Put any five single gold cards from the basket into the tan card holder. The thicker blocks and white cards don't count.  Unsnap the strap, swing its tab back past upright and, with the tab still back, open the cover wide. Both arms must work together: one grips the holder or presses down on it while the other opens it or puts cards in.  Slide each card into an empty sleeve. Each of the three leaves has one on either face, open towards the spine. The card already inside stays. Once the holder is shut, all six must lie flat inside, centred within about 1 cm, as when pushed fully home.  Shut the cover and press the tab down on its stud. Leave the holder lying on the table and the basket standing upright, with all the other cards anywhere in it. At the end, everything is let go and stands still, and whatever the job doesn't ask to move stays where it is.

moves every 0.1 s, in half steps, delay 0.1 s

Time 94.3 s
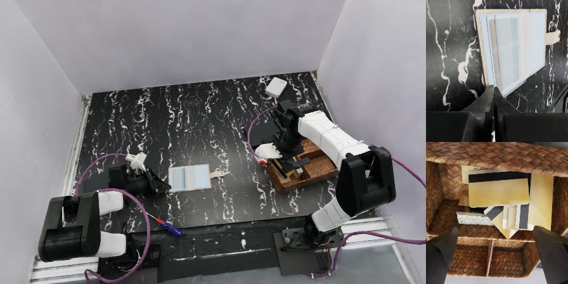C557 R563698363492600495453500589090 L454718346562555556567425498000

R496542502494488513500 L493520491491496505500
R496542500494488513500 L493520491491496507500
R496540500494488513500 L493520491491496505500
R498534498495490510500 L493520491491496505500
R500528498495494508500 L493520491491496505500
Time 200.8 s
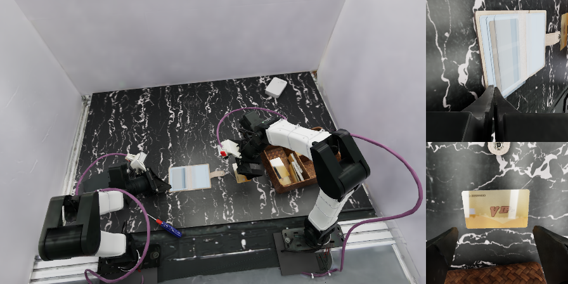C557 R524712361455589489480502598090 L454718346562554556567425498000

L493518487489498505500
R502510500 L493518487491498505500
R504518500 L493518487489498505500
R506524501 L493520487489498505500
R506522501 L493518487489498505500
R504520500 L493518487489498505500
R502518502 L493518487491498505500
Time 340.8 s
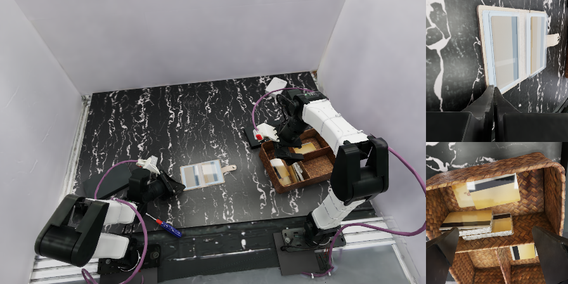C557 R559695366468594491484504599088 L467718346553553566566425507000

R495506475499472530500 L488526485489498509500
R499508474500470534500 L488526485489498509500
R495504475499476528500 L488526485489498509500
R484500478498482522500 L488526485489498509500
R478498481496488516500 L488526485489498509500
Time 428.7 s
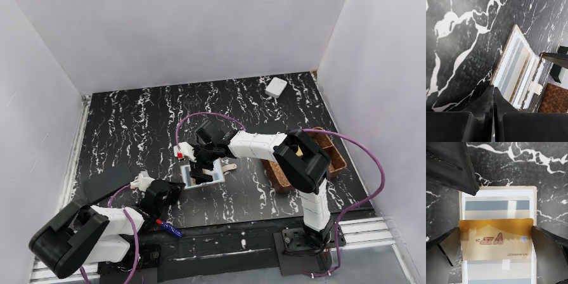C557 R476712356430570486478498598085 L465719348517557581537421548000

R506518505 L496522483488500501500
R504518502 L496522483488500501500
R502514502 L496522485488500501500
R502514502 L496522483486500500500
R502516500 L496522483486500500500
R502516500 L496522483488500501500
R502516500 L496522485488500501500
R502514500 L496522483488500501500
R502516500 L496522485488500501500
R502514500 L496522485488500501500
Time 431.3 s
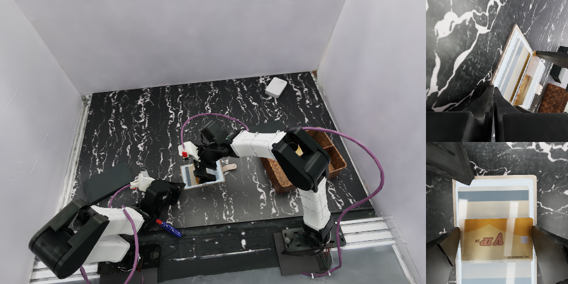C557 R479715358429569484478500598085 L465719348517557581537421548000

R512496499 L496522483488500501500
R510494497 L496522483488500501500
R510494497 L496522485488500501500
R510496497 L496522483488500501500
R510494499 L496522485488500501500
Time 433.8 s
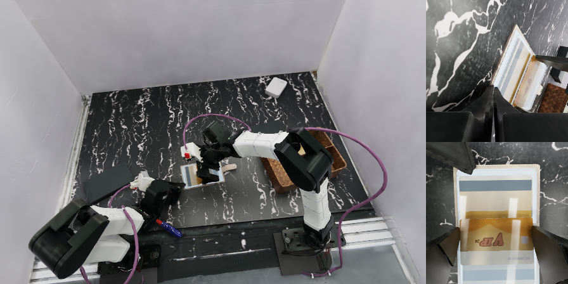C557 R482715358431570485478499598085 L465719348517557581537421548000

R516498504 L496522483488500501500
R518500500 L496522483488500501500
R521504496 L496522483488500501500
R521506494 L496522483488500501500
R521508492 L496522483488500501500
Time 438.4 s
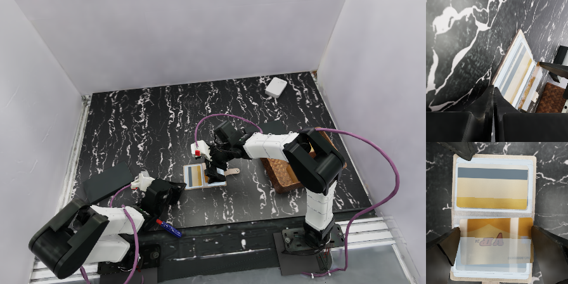C557 R488715358426566487483500599085 L466719348518558580535421550000

R498506498 L490522485491500505500
R498506500 L490520485491500505500
R500504502 L490522485491500505500
R500504502 L490522485491500505500
R502504502 L490522485491500505500
R500504502 L490522485491500505500
R500504502 L490520485491500505500
R502504502 L490522485491500505500
R500504502 L490522485491500505500
R500504502 L490526485491500505500
R502504502 L490532485491500505500
R502504502 L490532485491500505500
L491528487493500505500
L491526487491500505500
L489526487491500505500
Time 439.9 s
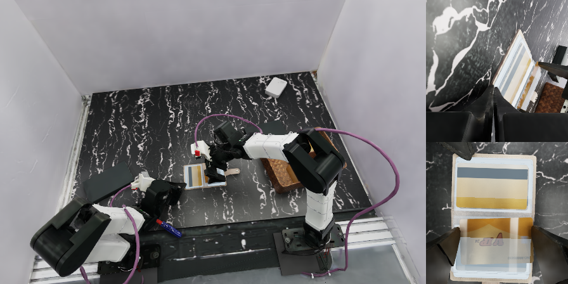C557 R488715358426566488484500599085 L466719348518557580535420549000

L489526487491500507500
L489526487491500507500
L489526487491500507500
L490526485491500507500
L490526485491500507500
L490526485491500507500
L489526487491500507500
L489526487491500507500
L490526485491500507500
R496502498 L490526485491500507500
R492502497500502502500 L490526485491500507500
R490500497 L490526485491500507500
R488500497 L490526485491500507500
R487500494500504502500 L490526485491500507500
R485500494 L490526485491500507500
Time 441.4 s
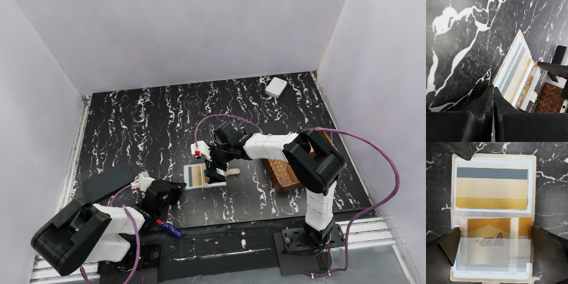C557 R488715358426567489484499599085 L466719348518557580535420549000

R481498492498504504500 L490526485491500507500
R481498492498504504500 L490526485491500507500
R477498489497504506500 L490526485491500507500
R475496487497504506500 L490526485491500507500
R473496487497504506500 L490526485491500507500
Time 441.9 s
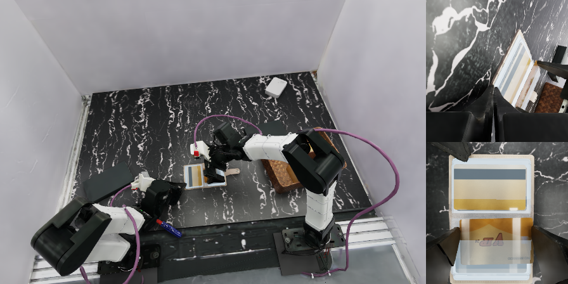C557 R487715358426567491487499599085 L466719348518557580535420549000

R471496485495502506500 L490526485491500507500
R473494485495502508500 L490526485491500507500
R475494485495500508500 L490526485491500507500
R477494485493500507500 L490526485491500507500
R478494483493498507500 L490526485491500507500
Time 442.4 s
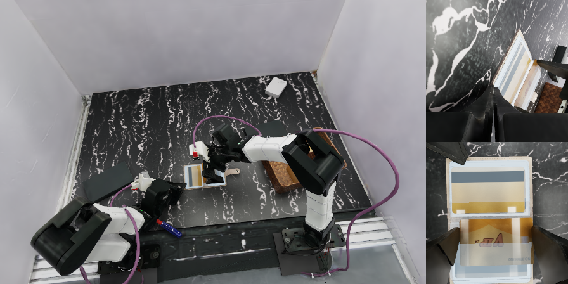C557 R486716358426567493489498599085 L466719348518557580535420549000

R478494483493498507500 L490526485491500507500
R478492483493498507500 L490526485491500507500
R478494483493498507500 L490526485491500507500
R478492483493498507500 L490526485491500507500
R480492484493498507500 L490526485491500507500
R481494486493498507500 L490526485491500507500
R485492488493498505500 L490526485491500507500
R489492491493498505500 L490526485491500507500
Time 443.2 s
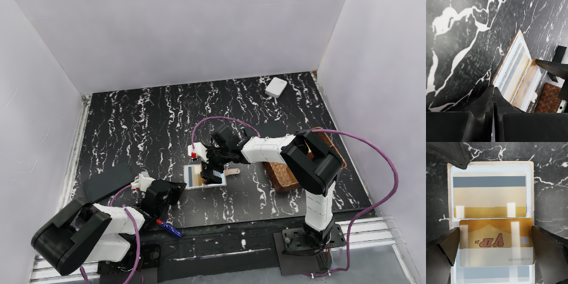C557 R485716358426567493489497599085 L466719348518557580535420549000

R493492493494498503500 L490526485491500507500
R495494493496498504500 L490526485491500507500
R497494494 L490526485491502507500
R497494494 L490526485491502507500
R497494494 L490526485491502507500
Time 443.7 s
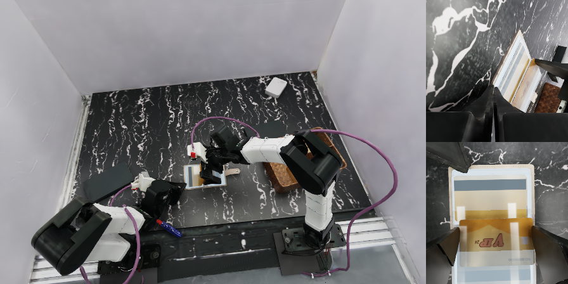C557 R484716357425566493489499599085 L466719348518557580534420549000

R498494496 L490526485491502507500
R498494498 L490526485491502507500
R500496500 L490526485491502507500
R500494504 L490526485491502507500
R500494504 L490526485491502507500
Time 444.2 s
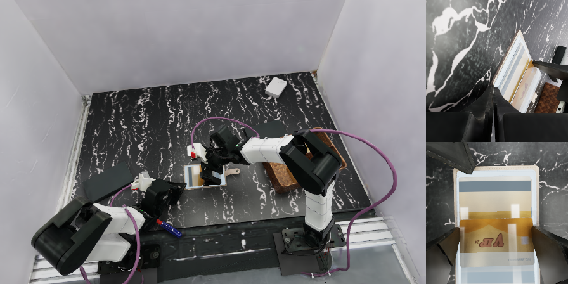C557 R484716356425565491488500599085 L466719348518557580534420549000

R500494504 L490526485491502507500
R500494504 L490526485491502507500
R500494504 L490526485491502507500
R500494504 L490526485491502507500
R500494504 L491512487491502507500
R500494504 L493498491491502507500
R500494504 L492492499489500507500
R500494504 L491492507489502507500
R500494504 L493492527494502503500
R500494504 L494490540
R500494504 L495490548
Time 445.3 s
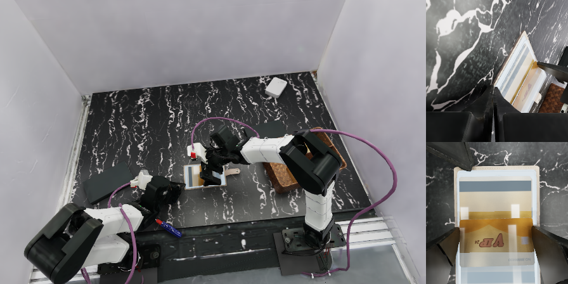C557 R484716356425565491488500599085 L465719349518563575537425554000

R500494504 L497486550508498501500
R498494504 L500500500500500500500
R500496504 L500500500
R498496504 L501496494
R498496504 L502498484
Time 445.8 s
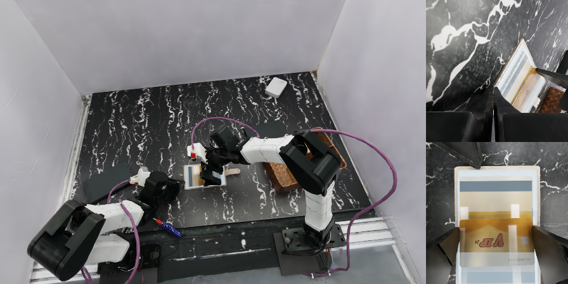C557 R484716356425565491488500599085 L465719350517564575537425555000

R498494504 L502490484
R498496504 L502484486
R498496504 L504470496
R500496504 L510462503506500497500
R498496504 L513462509509500495500
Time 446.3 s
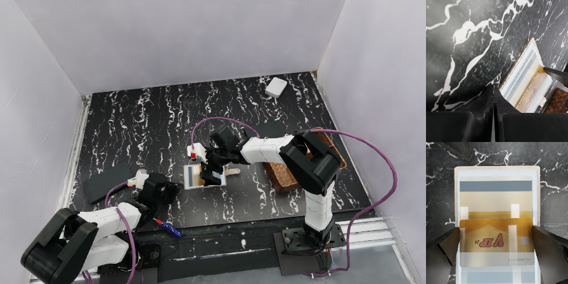C557 R484716356425565491488500599085 L462720347515568572538429559000

R498496502 L516462516511500493500
R498496502 L521464530513506493500
R498496504 L525462545517512496500
R498496504 L526462553517516496500
R498496502 L530460558519520496500
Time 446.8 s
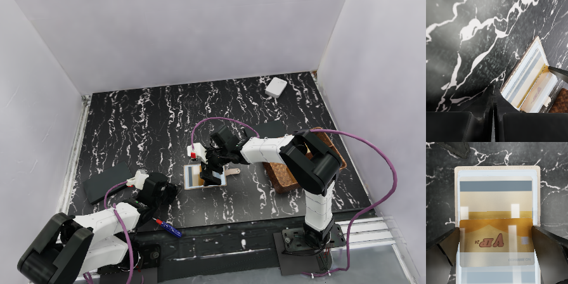C557 R484716356425566491488500599085 L462720346514570570541432560000

R498496504 L528460553521518494500
R498496504 L527464545521518496500
R498496502 L525468543519516496500
R498496502 L526468541519516496500
R498496504 L522474537517512494500
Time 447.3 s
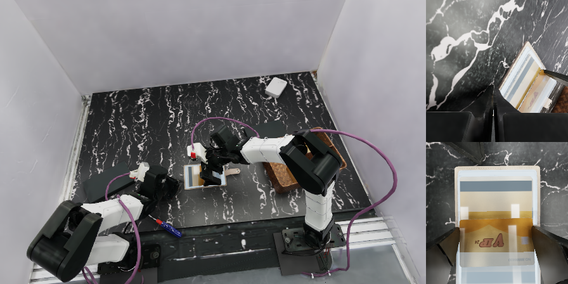C557 R484716356425565491488500599085 L464720352517570569547432556000

R500498502 L521480530517510494500
L519480526517508492500
L517480524515506494500
L516480520513506493500
L514480520513504493500
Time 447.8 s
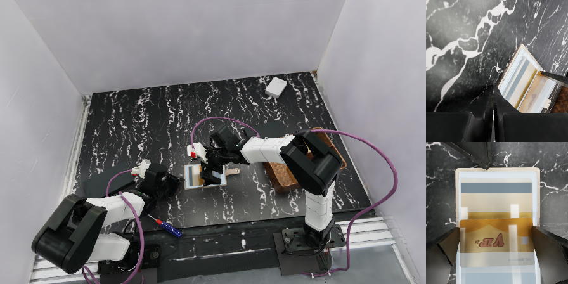C557 R484715356425565491488500599085 L464720353519568570548431554000

L514480518513504493500
L514480518513504493500
L514482518513504493500
L512482517511504493500
L512482515511504493500
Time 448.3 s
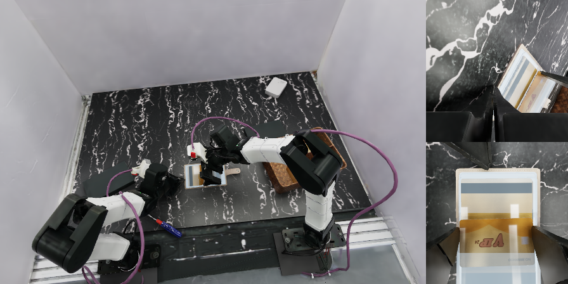C557 R484715356425565491488500599085 L464720353519568571548431554000

L512482515511504495500
L512482515513504495500
L512482515513504495500
L512482515513504495500
L512482515513504495500
L512482515511504495500
L512482515511504495500
L509480509513504495500
L508476505513504495500
L504474498513504495500
L503470494513504495500
L504472498513504493500
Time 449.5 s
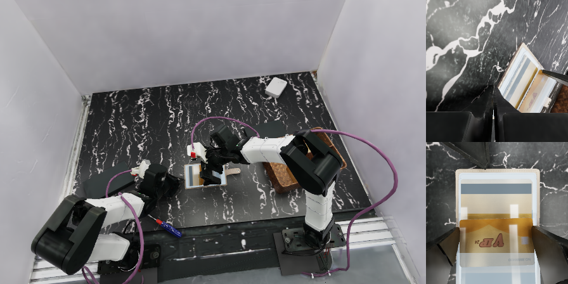C557 R484715357425565491488500599085 L464720352520568570549431553000

L508466505513502493500
L509462511513502491500
L510454515513502491500
L512448519515502492500
L515448526517502490500
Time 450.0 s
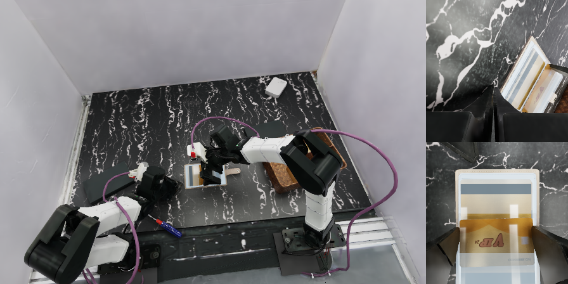C557 R484715357425565491488499599085 L462720349519570568550433555000

L519448530517502488500
L520448534519500488500
L520448536519500488500
L520448536522500486500
L520448536522500486500
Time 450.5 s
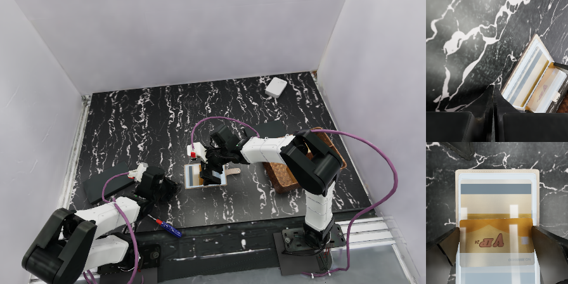C557 R484715357425565491488499599085 L462720348518572567551435556000

L520448536522500486500
L520448536522500486500
L520450536522500486500
L520452536521500488500
L519458532519500488500
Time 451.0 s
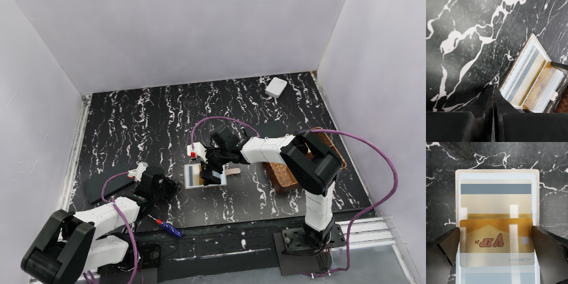C557 R484715357425565491488499599085 L462718348519571568551434555000

L515466528517500490500
L510476519513500493500
L507484513509500495500
L503492506
hold
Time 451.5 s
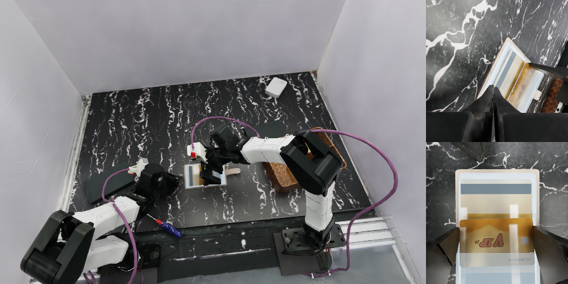C557 R484715357425565491488499599085 L464713353522564574548427549000

hold
L498504496
L498504496
L498504496
L498504496
L498504496
L498506496
L498506496
L498506496
L502510500
L505514507
L507518511
L512518515
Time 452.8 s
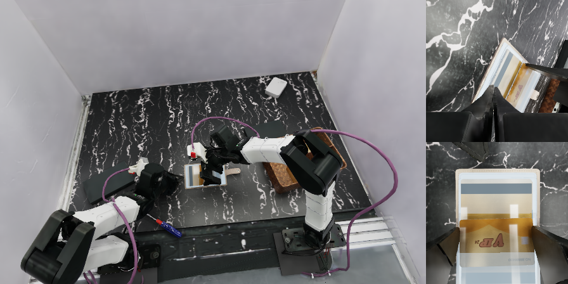C557 R484715357425565491488500599085 L464714353521564573548427550000

L516508522
L517500526
L515496526506500497500
L515496524506500499500
L515498524
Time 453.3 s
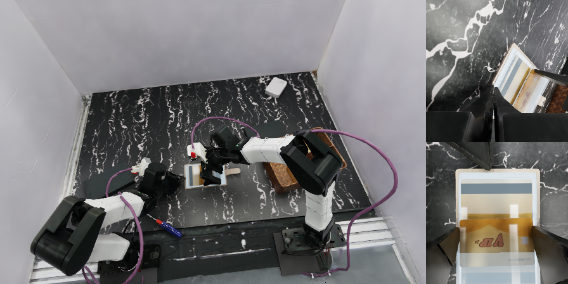C557 R484715357425565491488500599085 L465718354521566572548429552000

L516500522
L512498517
L509496513
L507492513
L507494511
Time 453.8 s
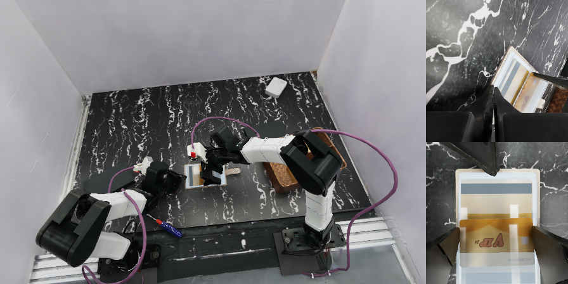C557 R484715357425565491488500599085 L466718356521566572548429551000

L505494511
L505494511
L503496508
L501498506
hold
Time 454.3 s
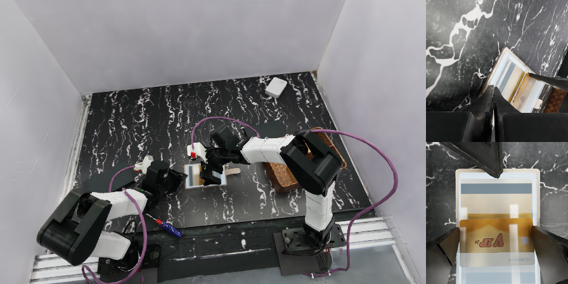C557 R484715357425565491488500599085 L467718357522565573548428550000

hold
hold
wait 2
L502506500
L504508500
L506512501
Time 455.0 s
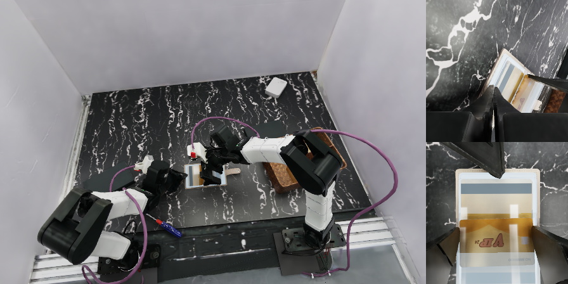C557 R484715357425565491488500599085 L467718358521564574547427550000

L506512501
L504518496
L503522492
L499528488
L498532484494504501500
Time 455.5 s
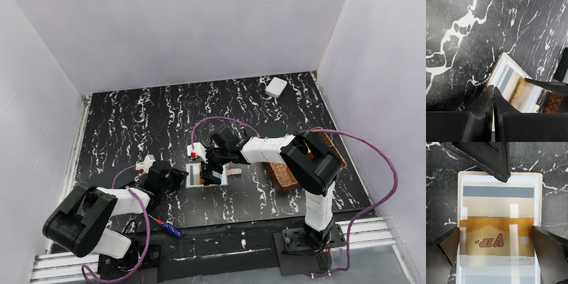C557 R484715357425565491488499599085 L468718360521562576546425548000

L496538481492504503500
L492542477492504503500
L491542473489504505500
L489542469487504507500
L490542465485506506500
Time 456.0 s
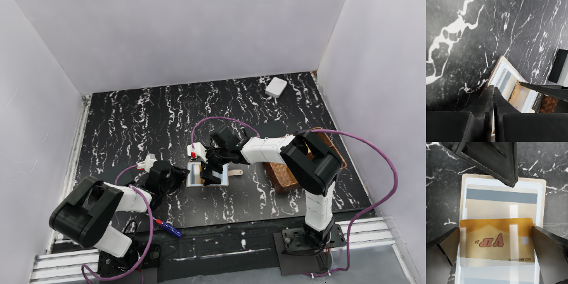C557 R484715357425565492488499599085 L469718362522559578544423546000

L488542462485504508500
L488542464485504508500
L490542463483506508500
L488542464483504508500
L488540466483504508500
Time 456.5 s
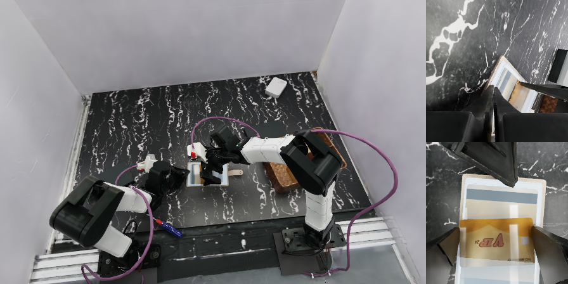C557 R484715357425565492488499599085 L469718361522558578544422545000

L491534471485504506500
L491534473485504506500
L493532473487504507500
L495532473487504507500
L495532473485504506500
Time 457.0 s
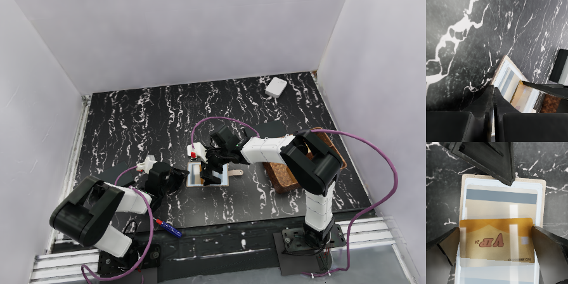C557 R484715357425565492488499599085 L469719361522558578544422545000

L493530475485504506500
L490530477485504506500
L493530475485504506500
L495530475485504506500
L495532475485504506500
L495530475485504506500
L495530475485504506500
R500500502498502502500 L495530475485504506500
R502500502500504502500 L495530475485504506500
R504500502500508504500 L495530475485504506500
R504500502499508506500 L493530475485504506500
R506498505499510506500 L493532475485504508500
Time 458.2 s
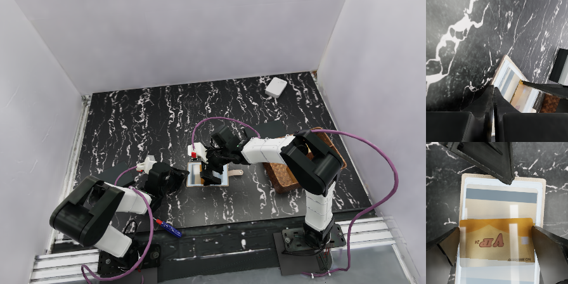C557 R484716357424565492489499599085 L469719361522558578544422545000

R505498507499510506500 L493530475485504506500
R505496507499510506500 L495530475485504506500
R505496507500510504500 L493530475485504506500
R505496507500510504500 L495530475485504506500
R505496507500510504500 L495530475485504506500
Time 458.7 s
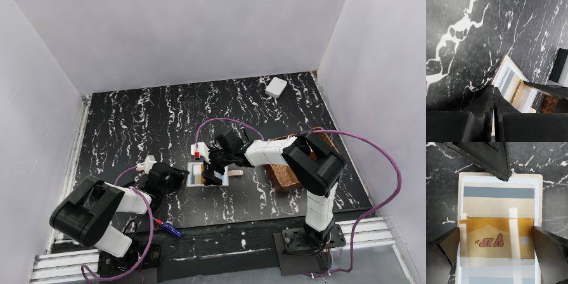C557 R485716357422562496494499600085 L469719361522558578544422545000

R507496507500510504500 L495530475485504506500
R507498507500510504500 L495530475485504506500
R506498505500508504500 L495530475485504506500
R504498504500506502500 L495530475485504506500
R502498504 L493530475485504508500
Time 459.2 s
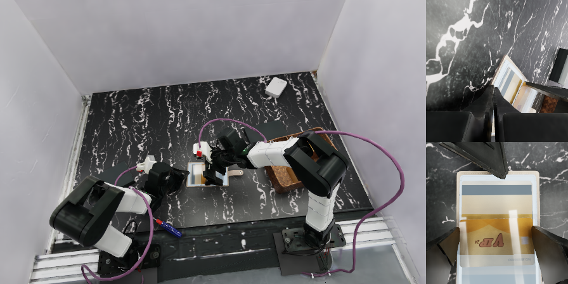C557 R486715357420560498497499600085 L469719361522558578544422545000

R502498504 L493530475485504508500
R502498504 L493530475485504506500
R502498504 L492530477485504506500
R500498504 L493530475485504508500
L495530475485504506500
